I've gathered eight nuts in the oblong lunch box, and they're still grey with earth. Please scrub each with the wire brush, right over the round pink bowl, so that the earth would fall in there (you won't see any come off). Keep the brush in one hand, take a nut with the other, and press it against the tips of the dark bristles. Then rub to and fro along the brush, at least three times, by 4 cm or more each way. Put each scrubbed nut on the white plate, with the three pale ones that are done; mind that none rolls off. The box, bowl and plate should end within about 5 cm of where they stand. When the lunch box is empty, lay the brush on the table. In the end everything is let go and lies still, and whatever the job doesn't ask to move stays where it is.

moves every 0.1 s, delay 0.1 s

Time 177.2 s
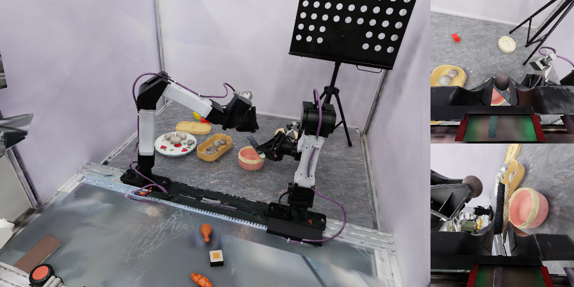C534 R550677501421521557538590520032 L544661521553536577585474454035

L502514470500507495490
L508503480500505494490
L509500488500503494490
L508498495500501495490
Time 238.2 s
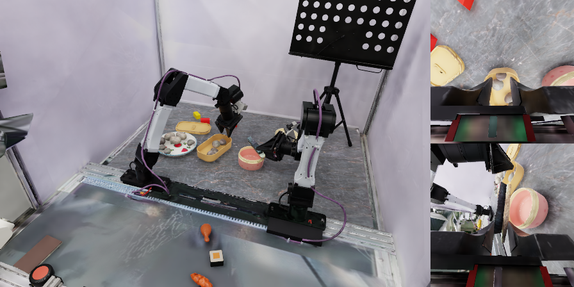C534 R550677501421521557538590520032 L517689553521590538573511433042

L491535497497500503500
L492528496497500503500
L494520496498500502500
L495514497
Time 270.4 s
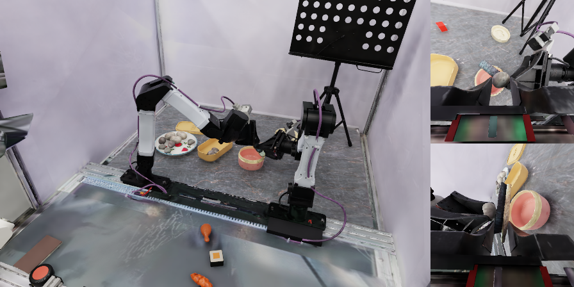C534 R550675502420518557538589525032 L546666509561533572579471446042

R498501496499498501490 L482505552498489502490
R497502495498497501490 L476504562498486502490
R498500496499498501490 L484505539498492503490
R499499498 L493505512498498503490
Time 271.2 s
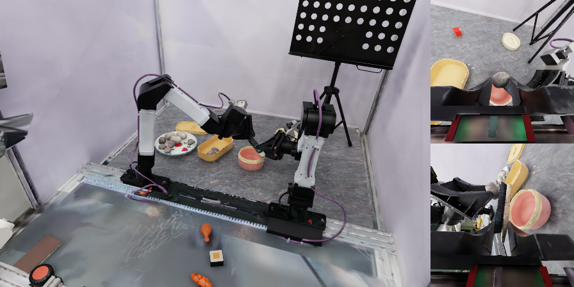C534 R549675501420519556537590524032 L544666515557533575582471451042

R500498502502500500490 L502505491498504502490
R499500498500499500490 L490505529498495502490
R498501497499498501490 L482505552498489502490
R497501494498497501490 L476504563498485503490
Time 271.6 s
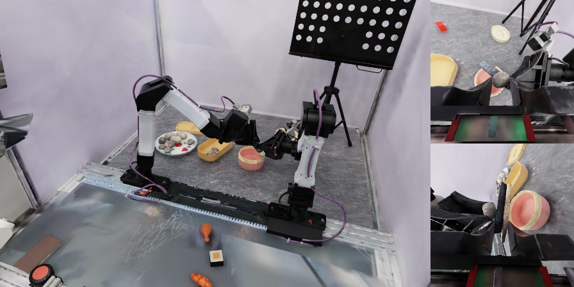C534 R550675502420518557538589524032 L544666515557533575582470451042

R498500496499498501490 L483505539498491503490
R499499499500499501490 L493505512498498503490
R500498501 L510504472499509503490
R501498502502501500490 L520504445499516502490
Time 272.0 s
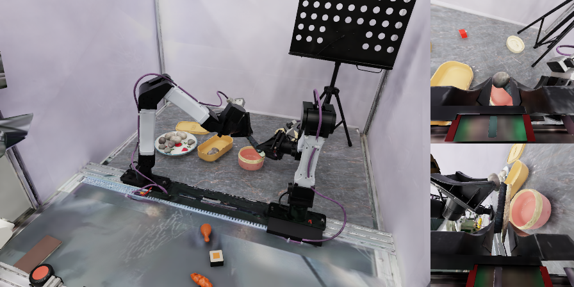C534 R549675501419518556537590524032 L540667526549534580586471459042

R501497503 L520504440499517502490
R501497504503501499490 L517504445498516502490
R500498501502500500490 L502505489498505503490
R499500498501498500490 L491505526498495502490
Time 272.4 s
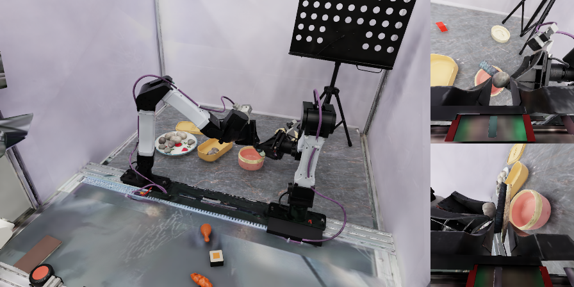C534 R550675501420518557537590524032 L546666509561533572579471446042

R498500496500498501490 L482505552498489502490
R497501495499497501490 L476505562498486503490
R499504497498499500490 L477500542498490504490
R501507500497502499490 L480496518498496506490
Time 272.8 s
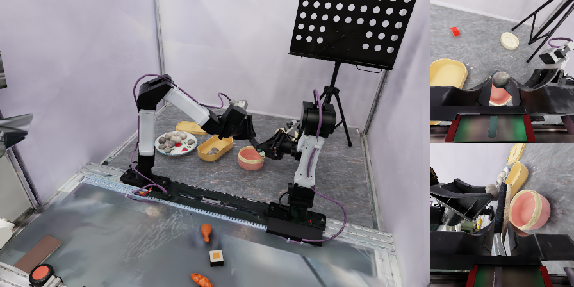C534 R549675501419518556537590523032 L540667526550533580586471459042

R501507501497502499490 L469495499490504514490
R501506501498502498490 L454491494482509521490
R501506501498502498490 L433492494476511522490
R501505502499502498490 L420494496473511520490
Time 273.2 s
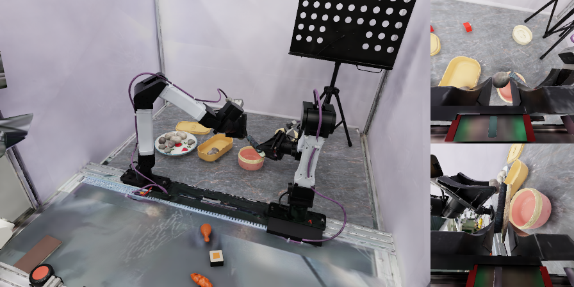C534 R549676501419519556536591521032 L529668527545549574589481459042

R502504502 L410506491472512521490
R502504502 L404519484470515524490
R501503502 L400529479469517526490
R501502502 L399529477468518526490
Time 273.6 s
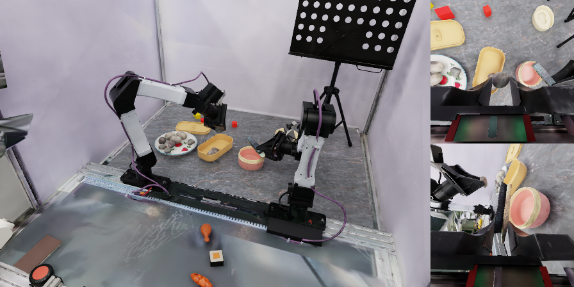C534 R550677501420520557538590521032 L502667531538571559590486460042

L402523478470518523490
L406516479472519520490
L424508490480512514490
L442501502489506509490
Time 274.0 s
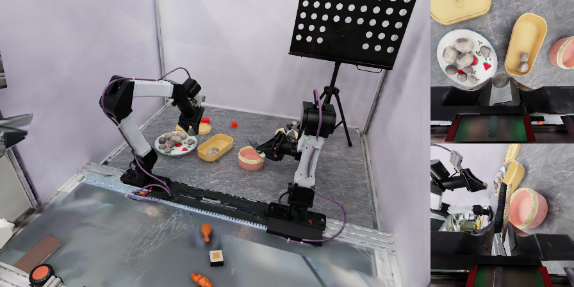C534 R550677502421521558539590520032 L472674532522590538591495459042

L470495501494505503490
L489492498497506500490
L500491495498506498490
L503491494498505497490
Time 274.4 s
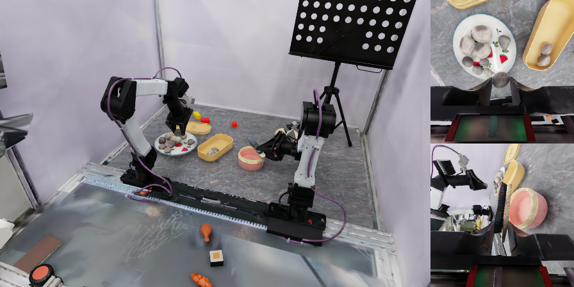C534 R550677502421521558539590520032 L464675534518592535591499458042

L503490495498504497490
L503491495498503497490
L503491496498502497490
L502493498
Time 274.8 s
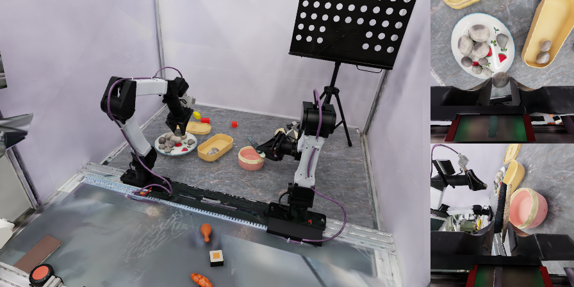C534 R550677501421521558539590520032 L465673533520592533589497455042

L501495498
L500497499
hold
hold
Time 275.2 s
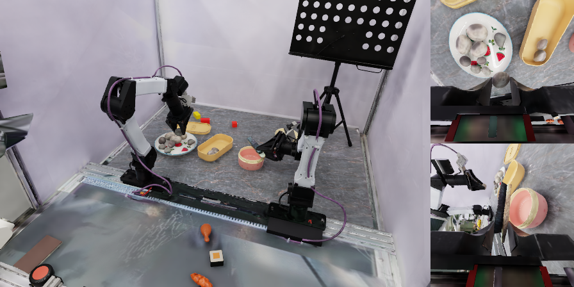C534 R550677501421521558539590520032 L465673532521592532589495455042

L500499502
hold
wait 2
L498504503502490501490
L496509505503481501490
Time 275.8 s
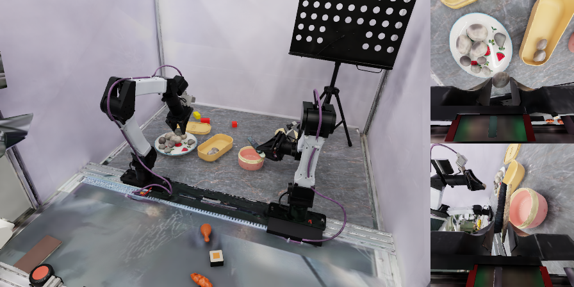C534 R550677502421521558539590520032 L465672532521592532589495455042

L492518506504467502490
L489528506505456504490
L487536500503456505490
L488538498503459506490
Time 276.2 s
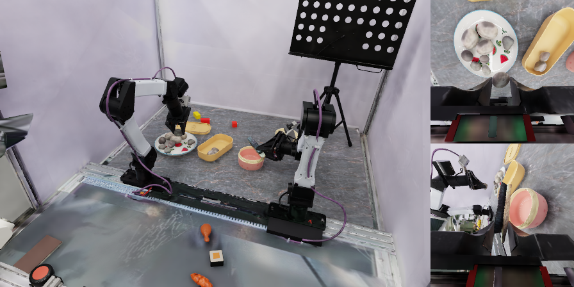C534 R550677502421521558539590520032 L462676533509591539599497485042

L494541501502475504490
L499546504502490502490
L500544502500497502490
L500539500
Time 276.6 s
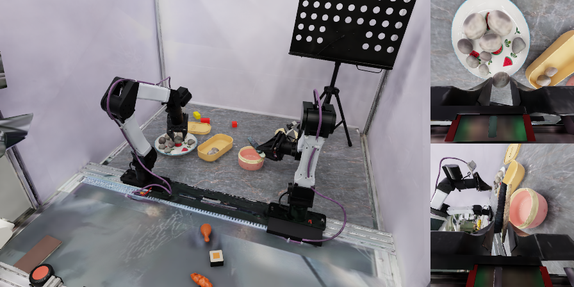C534 R550677502421521558539590520032 L461686533500591540600499502042

L500532497499500502490
L498531494498500502490
L497526493497499503490
L496521493497499503490
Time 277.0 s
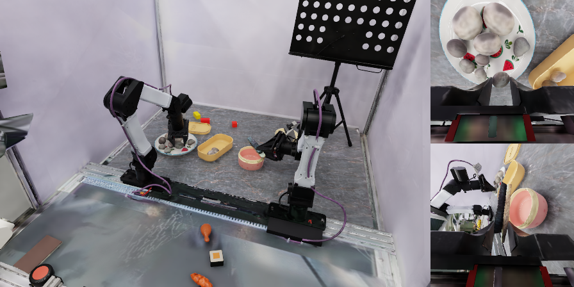C534 R550677502421521558539590520032 L462692533500591541600499502042

L497516494498499503490
L497514493498499502490
L496514492498499503490
L495514491497499503490
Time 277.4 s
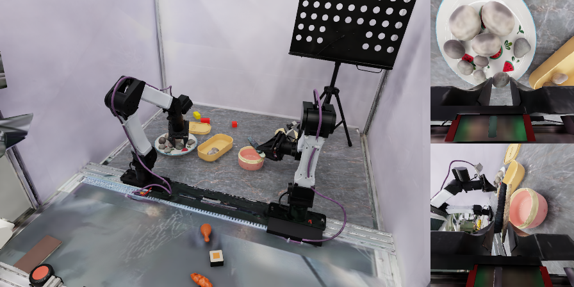C534 R550677502421521558539590520032 L462694533500591541600499502042

L495513492497500503490
L497508496
L498503499
hold
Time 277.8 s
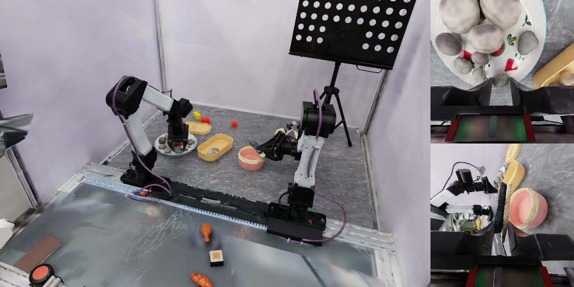C534 R550677502421521558539590520032 L461696531499592538600500502042

hold
hold
hold
hold
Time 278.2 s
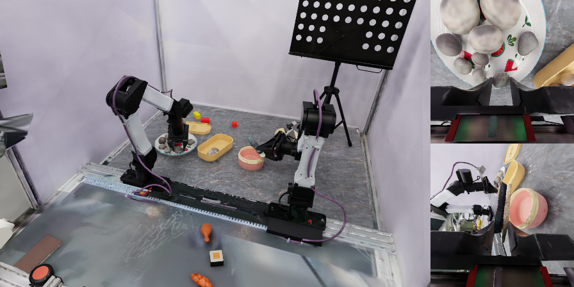C534 R550677502421521558539590520032 L461696532498592539600501502042

hold
L500499500500500500514
L500499500500500500508
L500498500500500500508
L500498499
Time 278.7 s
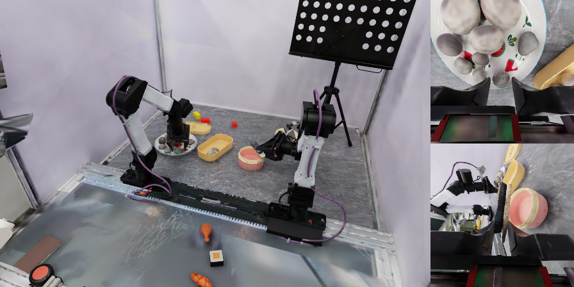C534 R550677502421521557539590520032 L461696532498592539600501502050

L497486495498500502500
L494475491496500503500
L496455487492512502500
L502437488490524499500
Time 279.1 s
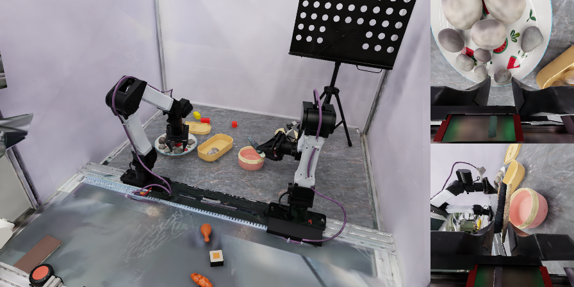C534 R550677502421521557539590520032 L460693529496593535600504501050

L529443496491533495500
L553458499491538493500
L571485498490539494500
L583503496489539494500
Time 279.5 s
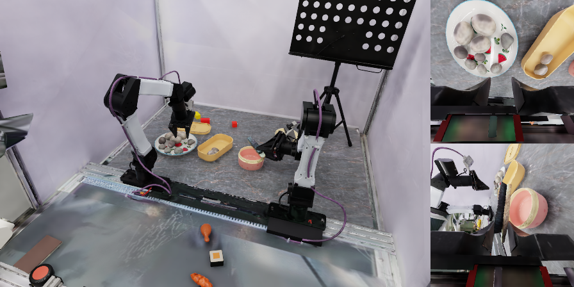C534 R550677502421521557539590520032 L472678532511594532596499471050

L582511495489537495500
L581509499491536495500
L569504504494528494500
L557502507497521495500
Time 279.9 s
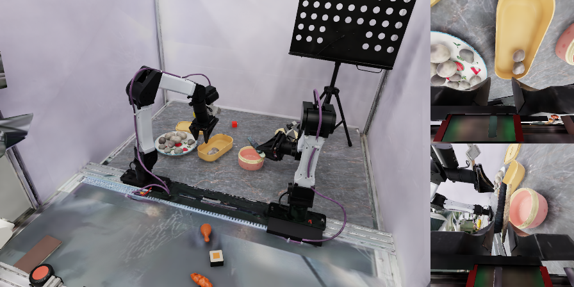C534 R550677502421521557539590520032 L495684531518597515581495441050

L534499505498513495500
L520495503499508496500
L511494501499505496500
L510493501499504496500
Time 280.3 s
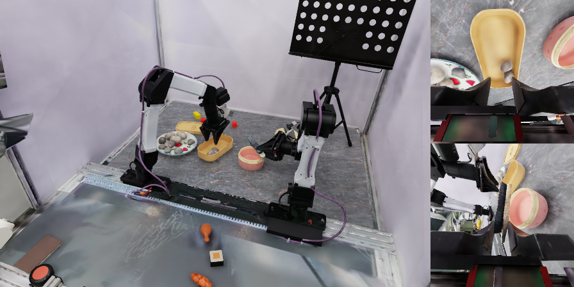C534 R550677502421521557539590520032 L501686532519597513576494435050

L510493501499504496500
L510493501499504496500
L508494500499503497500
L505497499498502498500
